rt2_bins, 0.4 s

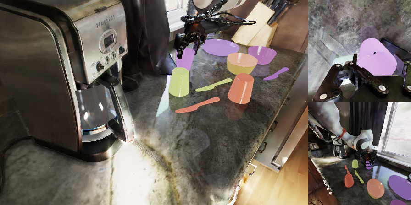R 675 -134 73, 18 -4 -98, 25 97 1, 76. Camera 256 542 424, 52 -60 -60, -75 -67 1

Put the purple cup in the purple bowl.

0 103 85 154 128 128 128 152
